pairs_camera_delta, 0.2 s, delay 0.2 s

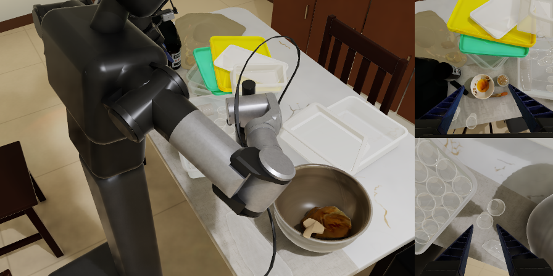R 133 111 1188, 11 60 79, 83 38 -40, 55. L -145 -317 1478, 54 46 70, 35 64 -68, 103. Camera 978, -1 -72 -70

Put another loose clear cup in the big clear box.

R: position x=+0 y=+21 z=+21 rotation rx=-0.2 ry=+0.0 rz=+0.2 grip=+1
